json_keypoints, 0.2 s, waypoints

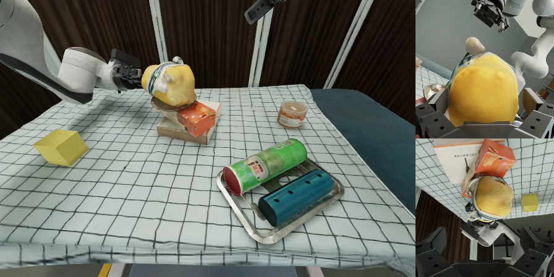R 491 -64 319, 22 74 -64, -96 29 0, 85. L 573 202 166, -46 -87 17, -69 47 55, 85. Camera 86 -2 340, 77 6 -64, 7 -100 -2
{"right": {"points": [465.1, -152.5, 395.7, 541.6, -79.1, 318.9, 441.2, -49.1, 319.0]}, "left": {"points": [627.9, 306.9, 146.2, 536.3, 226.8, 194.6, 609.0, 177.6, 137.4]}}

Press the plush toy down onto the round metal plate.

{"right": {"points": [465.0, -152.5, 395.7, 541.6, -79.0, 318.9, 441.0, -49.0, 319.0]}, "left": {"points": [637.5, 329.6, 148.0, 547.8, 246.7, 195.5, 622.3, 199.8, 138.3]}}
